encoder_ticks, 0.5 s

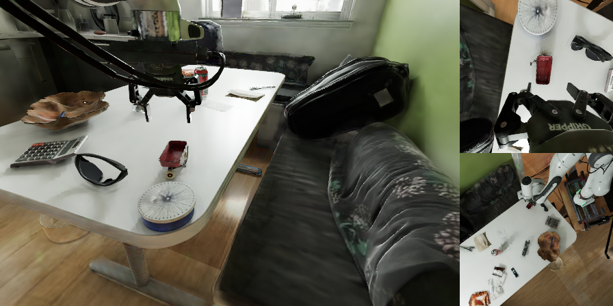R joints -13 19 3 -129 3 150 -54, 540 -93 110, 2 1 -100, -65 76 0, 89. Camera 263 -508 317, 66 55 -51, 65 -76 3
1899,2266,2085,583,2078,3759,1436,89

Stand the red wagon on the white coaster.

1905,2290,2081,609,2059,3750,1459,89
